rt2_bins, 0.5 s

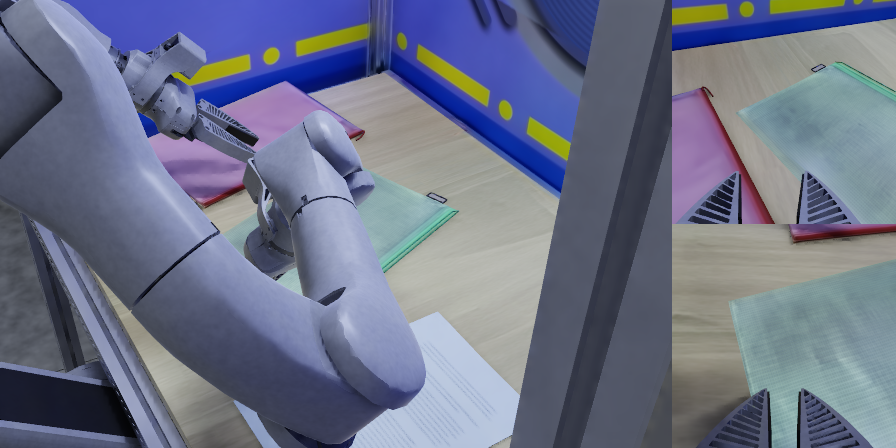R 289 74 24, -5 53 -85, 99 11 1, 23. L 372 313 77, 74 -20 -64, -26 -96 0, 48. Camera -5 -750 788, 35 71 -61, 90 -44 0

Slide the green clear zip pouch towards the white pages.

0 120 127 128 128 128 128 203 128 128 128 128 128 128 154
